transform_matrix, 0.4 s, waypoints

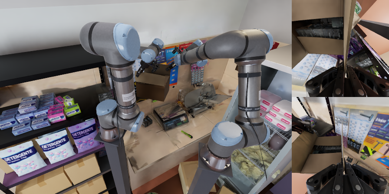R 605 75 190, -1 69 -73, 99 -8 -9, 4. L 425 275 194, 7 51 -86, -100 8 -4, 4. Camera -538 -82 748, 77 23 -60, 29 -96 0
right matrix: 0.117 0.993 -0.013 0.605 0.724 -0.076 0.686 0.075 0.680 -0.090 -0.728 0.190; gripper: 0.004
left matrix: -0.044 -0.996 0.074 0.425 -0.856 0.075 0.511 0.275 -0.515 -0.041 -0.856 0.194; gripper: 0.004

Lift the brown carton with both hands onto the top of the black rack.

right matrix: 0.149 0.989 0.022 0.598 0.717 -0.123 0.687 0.084 0.681 -0.086 -0.727 0.225; gripper: 0.000
left matrix: -0.086 -0.992 0.096 0.429 -0.853 0.123 0.507 0.292 -0.515 -0.038 -0.857 0.230; gripper: 0.000
